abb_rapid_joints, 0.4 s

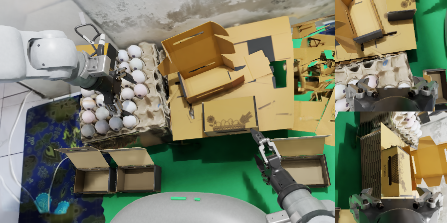R joints -66 22 -28 113 -31 -18 18, 347 -163 231, 74 47 -47, 51 6 86, 97. L joints 121 64 -51 -100 -72 17 22, 453 169 299, 7 -15 -99, -100 -3 -7, 96. Camera 161 -203 1006, 32 33 -89, 10 -94 -32
T_ROB_R: MoveAbsJ [-66.0,21.7,-28.2,113.2,-30.6,-17.9,18.2], vmax, fine, tool0;
T_ROB_R: g_MoveTo 96.6;
T_ROB_L: MoveAbsJ [121.3,64.4,-50.7,-99.7,-72.5,17.1,22.5], vmax, fine, tool0;
T_ROB_L: g_MoveTo 95.6;

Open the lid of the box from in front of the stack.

T_ROB_R: MoveAbsJ [-65.0,26.2,-27.5,112.1,-33.1,-19.2,14.6], vmax, fine, tool0;
T_ROB_L: MoveAbsJ [120.9,61.2,-48.5,-93.1,-66.5,13.2,28.8], vmax, fine, tool0;
T_ROB_L: g_MoveTo 96.6;
